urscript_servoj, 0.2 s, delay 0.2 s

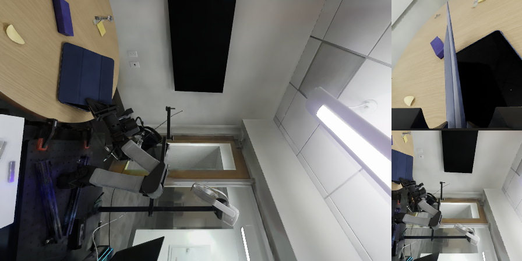R joints -30 80 26 19 -35 17, 325 -61 79, 87 16 -46, -13 -83 -55, 27. Camera 151 629 532, 7 -100 3, 1 3 100
servoj([-0.5205, 1.3923, 0.4593, 0.3343, -0.6162, 0.2926])
rq_move(161)

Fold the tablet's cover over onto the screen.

servoj([-0.6947, 1.6585, 0.4511, 0.6250, -0.9597, 0.4292])
rq_move(130)
